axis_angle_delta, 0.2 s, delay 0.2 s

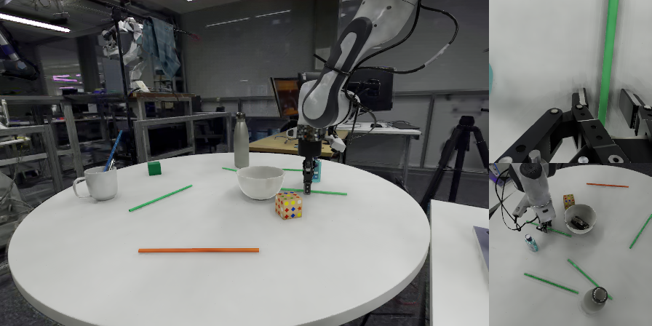R 497 -144 12, 1 1 -100, -35 93 0, 38. Camera 199 598 299, 58 -77 -24, -80 -60 -2

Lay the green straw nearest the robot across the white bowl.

gripper: 0.0
